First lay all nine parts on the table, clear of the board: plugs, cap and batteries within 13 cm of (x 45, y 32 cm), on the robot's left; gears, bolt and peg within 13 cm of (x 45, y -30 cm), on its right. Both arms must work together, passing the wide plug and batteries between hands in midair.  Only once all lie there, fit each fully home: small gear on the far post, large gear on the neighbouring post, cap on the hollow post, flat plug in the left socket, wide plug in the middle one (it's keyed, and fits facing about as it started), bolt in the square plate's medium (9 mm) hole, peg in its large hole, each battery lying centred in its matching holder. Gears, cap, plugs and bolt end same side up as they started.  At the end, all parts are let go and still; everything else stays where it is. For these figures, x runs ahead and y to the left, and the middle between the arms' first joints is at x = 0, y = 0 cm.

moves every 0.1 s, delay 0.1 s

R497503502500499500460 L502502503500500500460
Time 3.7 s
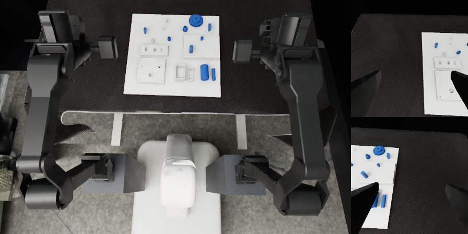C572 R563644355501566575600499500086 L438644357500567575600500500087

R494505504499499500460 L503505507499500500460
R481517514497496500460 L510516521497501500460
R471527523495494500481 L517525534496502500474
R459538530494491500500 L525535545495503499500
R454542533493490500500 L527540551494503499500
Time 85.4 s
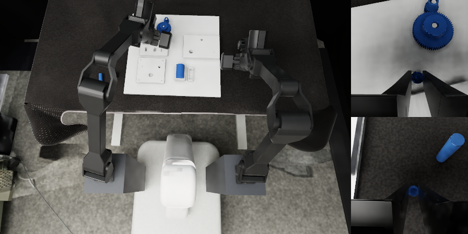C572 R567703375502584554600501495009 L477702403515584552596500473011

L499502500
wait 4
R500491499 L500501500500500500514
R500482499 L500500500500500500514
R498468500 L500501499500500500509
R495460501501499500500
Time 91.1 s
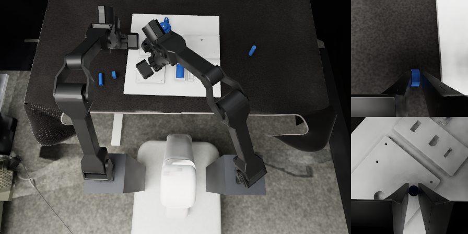C572 R483700371475591532580501559009 L442704399501584554600500497010

R500500498510500507500
R501502498509501507500
R501501499507500505500
R500503500504500503500
R500505500
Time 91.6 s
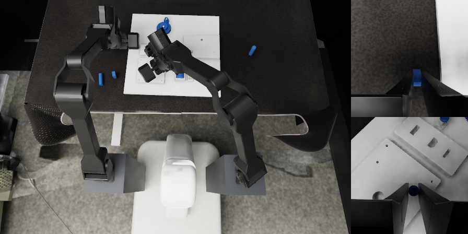C572 R483701371468584543581501559009 L442704399501584554600500498007

R500504500
R500503500
R500503500
R500502500
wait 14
R500502500499500500515
R500502500499500500515
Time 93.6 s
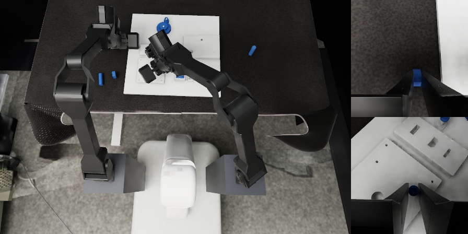C572 R483702371467584544581501559009 L442704399501584554600500498007

R500501500500500500509
R500498499
R501487499 L500495499
R501474500 L501490499
R507470502500501500500 L505483498
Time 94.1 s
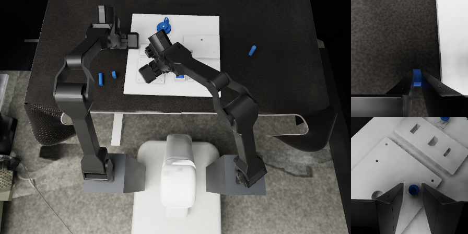C572 R483702370467584543581501559023 L442704399501584554600500498007

R515475503500503500500 L510479496500500498500
R536487506500508500500 L532484490498501495500
R553495509500513500500 L551491484496501492500
R568500512500516500507 L560496482496502491500
R572500512500516500507 L557497483496502491500
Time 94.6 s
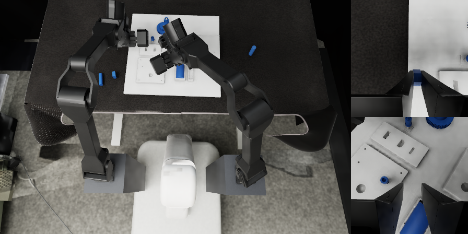C572 R499692374473584547588501548025 L457697395507586551600493497007

R574499512500517500500 L535502489497501494500
R573499512500517500500 L517507495498500497500
R573499512500517500500 L504509499
R574499512500516500500 L501507500
R574499512500516500500 L501503500
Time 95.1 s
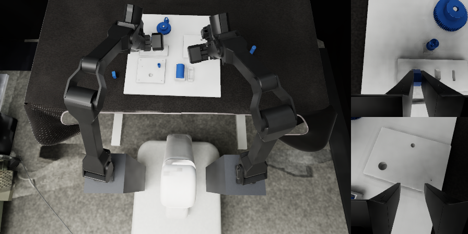C572 R536691381488584553598501520030 L469700391514587547599486496007

R573499512500517500500
R571499512500517500500
R570500512500516500500
R555500509500512500500
R540499506500509500500
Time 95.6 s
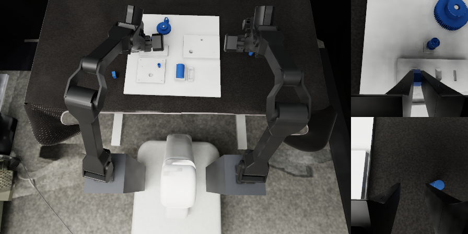C572 R572691387504584554600501492030 L469700391514587547599486496007

R519499503500504500500
R508499501
hold
hold
hold
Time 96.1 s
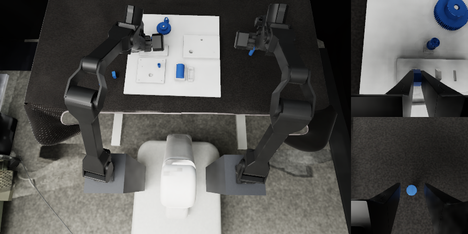C572 R579691388507584553599501486030 L469700391514587547599486496007

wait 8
R500504500 L500501500
R500508501 L499502501
R500518501 L500503501
R500526501 L499505501
R499523500 L498504501
R499514499 L498502501
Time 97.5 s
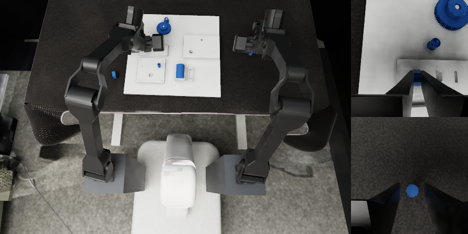C572 R579698388507584553599501486030 L469701391514587548599486496007

R500505500500500500479 L498502501500500501500
R500502500500500500479 L499501501
R500501500500500500493 L501501501504500505500
L501501500506500510500
L501502499506500510500
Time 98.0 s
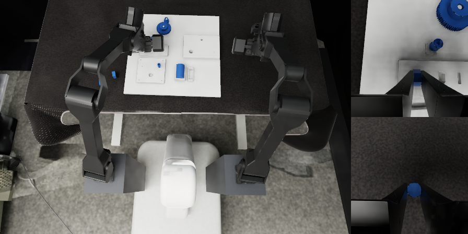C572 R579701388507584554599501486013 L469702392510586550599490496007

L501502500504500508500
L500504500502500504500
L501505500
L500505500
L500503500
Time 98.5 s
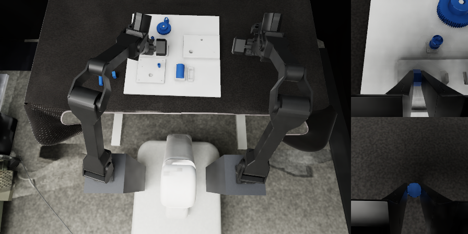C572 R579701388507584554599501486013 L470703392503584554600500495007

L500502500
hold
hold
L500502499
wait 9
L500501500500499500514
L500501500500500500514
L500500500500500500510
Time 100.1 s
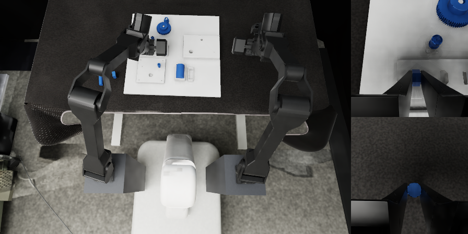C572 R579701388507584554599501486013 L470703392503584554600500495016

hold
L499491500
L499482499
L495479495500498500500
L491481490
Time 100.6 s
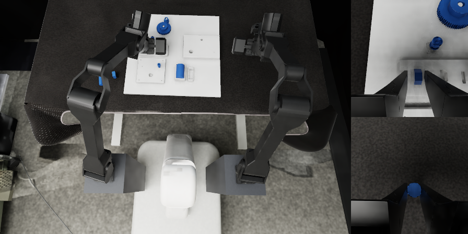C572 R579701388507584554599501486013 L469700391502584554600500496020

L475490475500494500500
L461496463500490500500
L452500454500487500505
L448499451501486500505
L454499456501488499500
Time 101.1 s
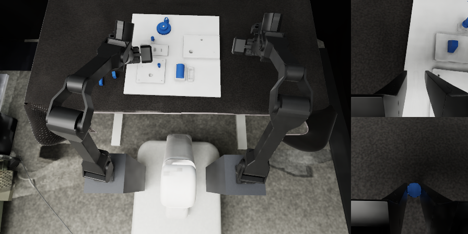C572 R579701388507584554599501486013 L452696375494585553599501511023

L461499462500490500500
L477498478500494500500
L489499490
L497499497
L500498499
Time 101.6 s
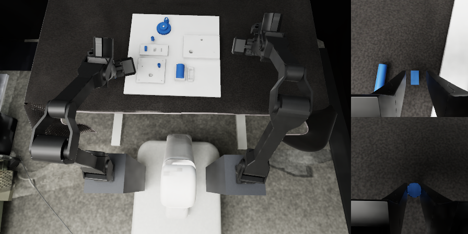C572 R579701388507584554599501486013 L439696362487584552597501523025

L501498501
hold
L501498500
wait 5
L500504500
L500508501
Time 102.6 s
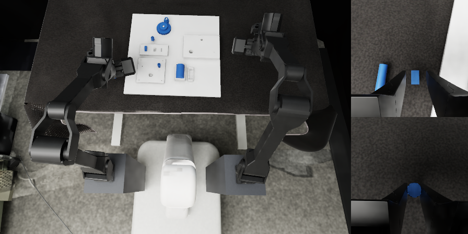C572 R579701388507584554599501486013 L439695361487584552597500523025

L500518501
L500526502500499500500
L500522501
L500513501
L500505501500499500481
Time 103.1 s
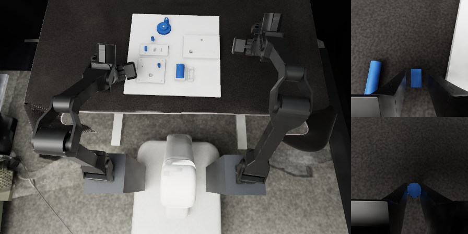C572 R579701388507584554599501486013 L439704362487584552597500523025

L500502500500500500481
L500499500500500500494
hold
hold
hold
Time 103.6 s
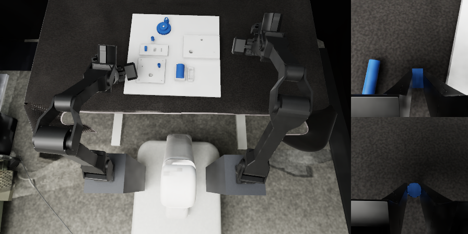C572 R579701388507584554599501486013 L439705362487584552597500524009

hold
L500491500
L500483500
L503474501
L506469503500501500500
L522479514499505501500
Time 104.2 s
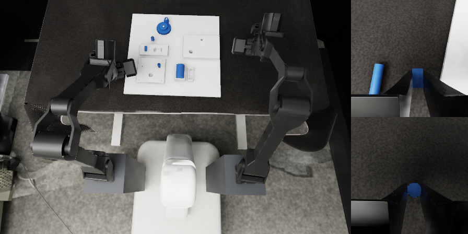C572 R579701388507584554599501486013 L440697362487584552597500523009

L536492524498507502500
L551498535498510503500
L556498540497511503500
L558499541497511503500
L558498541498511503500
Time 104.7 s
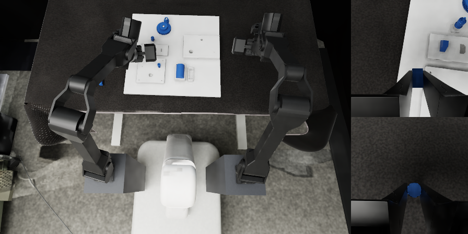C572 R579701388507584554599501486013 L461693378492585551600504508009

L547501532498509503500
L535503524499507503500
L517512513499503502500
L506519506
L501518502
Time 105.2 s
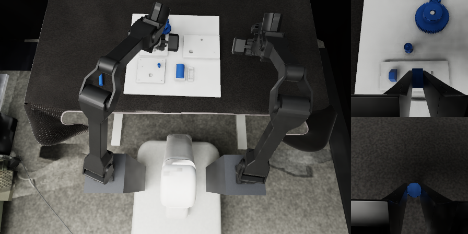C572 R579701388507584554599501486013 L479696391495586550600509496009

L500512501
L499505500
hold
hold
hold
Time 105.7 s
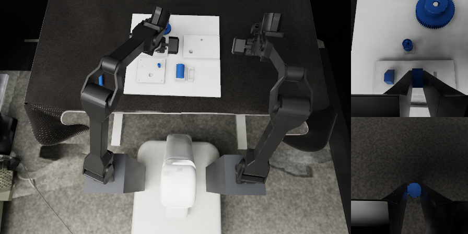C572 R579701388507584554599501486013 L479700391494587550600509496009

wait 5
L500501500
L500503500
L500505500
L500503500
L501502501
hold
L501501501500501499500
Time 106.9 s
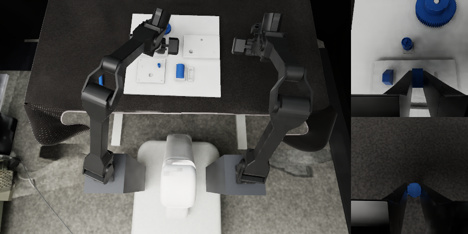C572 R579701388507584554599501486013 L479701391494587550600509496009

L500501500502501496500
L500500500504501493500
L500501500504500493500
L500501500503500495500
L499503499
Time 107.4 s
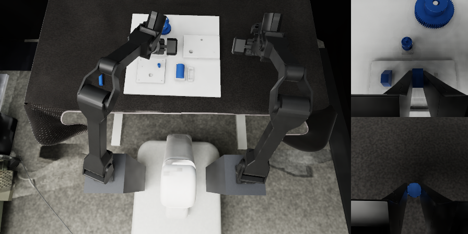C572 R579701388507584554599501486013 L479702391501585553600501496009

L500506500
L500505500
L500503500
hold
hold
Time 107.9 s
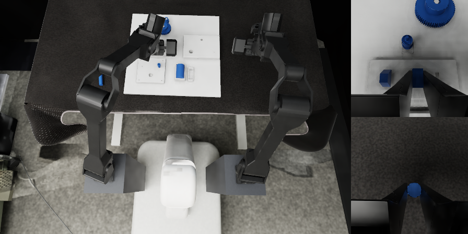C572 R579701388507584554599501486013 L479703391502584554600500496009

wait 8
R500491499 L500500500500500500514
R500482499 L500500500500500500514
R497469499 L500500500500500500509
R494461500
R477473495500495500500 L500490499
R461489491499491500500 L500481499
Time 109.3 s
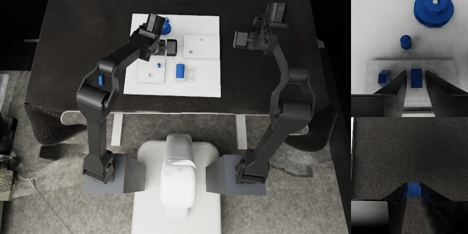C572 R578690388506584553599501487013 L479703391503584555600500496022

R443499487498486500500 L493480495
R433500484498484500500 L488480493500499500500
R427499482499483500500 L470491482498497500500
R427499482499483500500 L455497472497496501500
R428499482499483500500 L443502465497495501500
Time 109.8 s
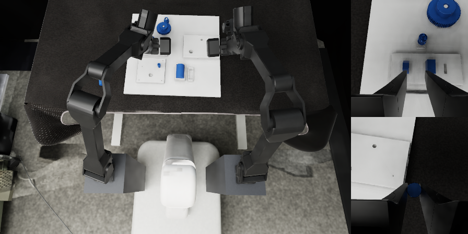C572 R546688380493586551599501513013 L470697386500585552600501499022

R428499483499483500500 L439501463497495501500
R427500483498483499500 L437501462497495500500
R427499483499483499500 L436501463497494500500
R427499483499483499500 L441502464497495500500
R427499483499483500500 L445500467498495499500
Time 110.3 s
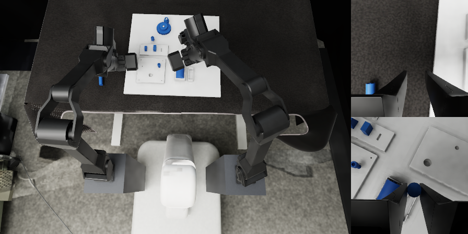C572 R510687371479587544591500542013 L439697367494589546600501509022

R429500483498483499500 L462500476499497499500
R430499483499483499500 L476500485
R445501486499487499500 L491499494
R459502490499490500500 L497498498
R479511496500495500500 L501498501
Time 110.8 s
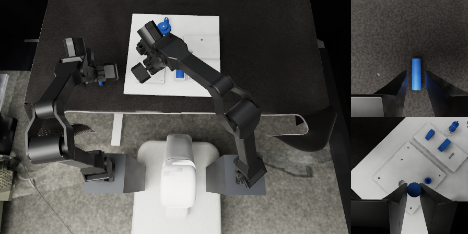C572 R480688363470588536577500563013 L424698357494590544599500513022

R491520498 L501497501
R498521500 L501498501
R500517500 L501499501
R500508500 L501498501
R500503500
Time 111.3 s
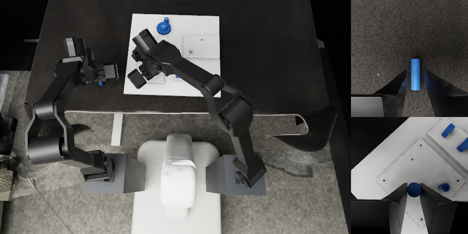C572 R475696361468588534575501567013 L425697357494589544599500513022

hold
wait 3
L499504500
R500501500 L500507501
R500503500 L500517501
R499503501 L500525502
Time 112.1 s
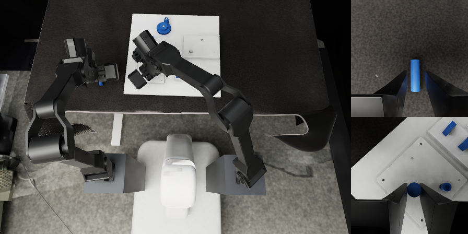C572 R475696361468588534575501567013 L425699358494589545599500513022

R499502501 L500522501499499500500
R499501501 L500514501
R499501501 L500506500500500500486
R498501502 L500502499500500500486
R499501500502500503500
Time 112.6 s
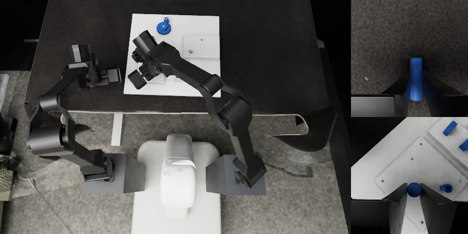C572 R474697362468588535575501567013 L425706358494589545599500513012

R500500499505500505500
R501501499505500504500
R501501500504500503500
R500503500 L500501500500500500505
R500505500
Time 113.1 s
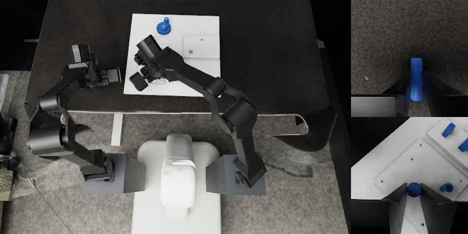C572 R475698361464584540575501567013 L425706358494589545599500513012

R500503500
R500502500
R500502500
hold
R500502500
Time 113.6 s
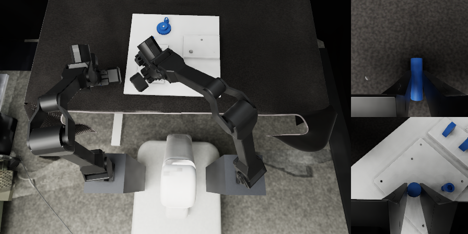C572 R475699361463584540575501567013 L425706358494589545599500513012

hold
R500501500499500500515
R500501500499500500515
R500500500500500500509
hold
R500488500 L500494499
R500477500 L500488499
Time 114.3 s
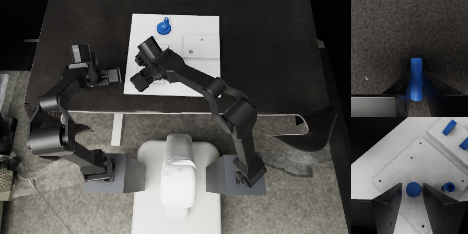C572 R475699361464584540575501566026 L425706358494589545599500513012

R507474499500502500500 L500469500
R515478498500504500500 L500454500
R536486494500510500500 L506459500
R554493490500514500500 L511473501
R568496489500518500500 L532487502499502499500
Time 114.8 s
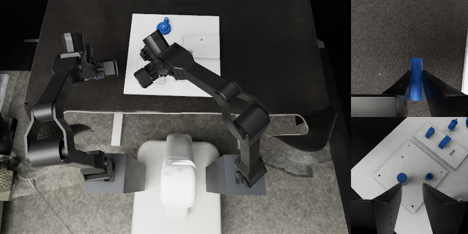C572 R484689360467584543580501560026 L426692358494590544599500513012

R572495489500519500500 L550494503499503499500
R574494488500520500500 L566497503499503499500
R574494488500520500500 L570498503499503499500
R574494488500520500500 L574497503500503499500
R574495487500520500500 L574498503500503499500
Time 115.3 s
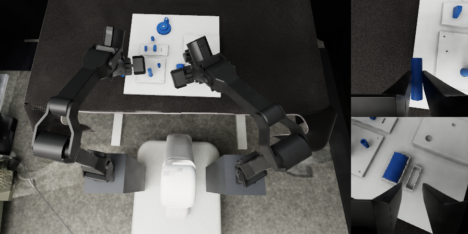C572 R517686355481584551594501533026 L451689359496590542600500509012

R574495487500520499500 L574498503500504500500
R574494487500520500500 L574497504501504500500
R574495487500520500500 L574497504501504499500
R574495487500519500500 L575497504502504499500
R573495487500519500500 L569497503502503499500
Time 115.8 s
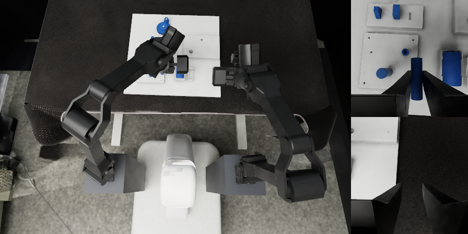C572 R558683349503584555600500494026 L492690361499590543600500501012

R573495486500519500500 L565497503502503499500
R573494486500520500500 L546500502
R572494487500519500500 L528504502501501499500
R564494488500517500500 L512513501
R555495489500515500500 L505519501
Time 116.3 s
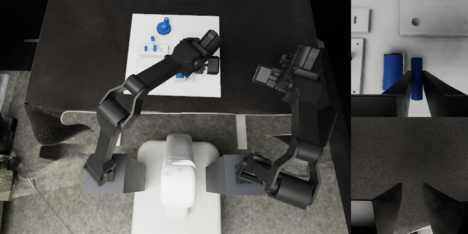C572 R591680343519584551593501464026 L515691363501589545600500497012

R533497493500509500500 L501521502
R517499496500504500500 L501521502
R505500499 L501513501
L501506500
hold
